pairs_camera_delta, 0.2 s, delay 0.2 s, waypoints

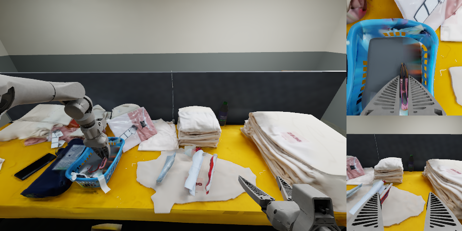R 298 221 483, 2 -18 98, 100 0 -2, 119. L -371 224 765, 1 78 62, 100 0 -1, 19. Base. Camera 652, -1 -87 -50

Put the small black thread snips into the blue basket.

R: position x=+0 y=+0 z=+0 grip=+1 | L: position x=+0 y=+7 z=+5 rotation rx=+0.0 ry=-0.1 rz=-0.1 grip=+15 | base forward=+0 left=+0 turn_left=+0.0
